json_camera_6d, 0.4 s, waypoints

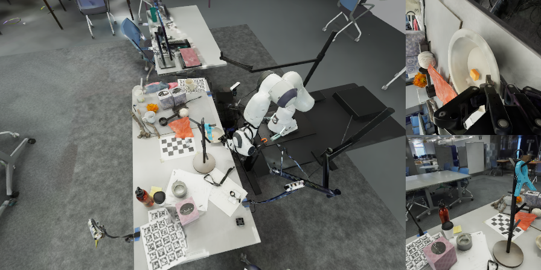R 138 38 1492, -52 -20 83, 40 80 44, 12. Camera 1298, 0 -55 -83
{"arm": {"position": [0.138, 0.038, 1.492], "rotation": [0.753, -0.564, 0.340, 0.402, 0.803, 0.441], "gripper": 0.012}}

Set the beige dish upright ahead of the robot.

{"arm": {"position": [0.135, 0.044, 1.496], "rotation": [0.745, -0.555, 0.368, 0.382, 0.809, 0.447], "gripper": 0.013}}
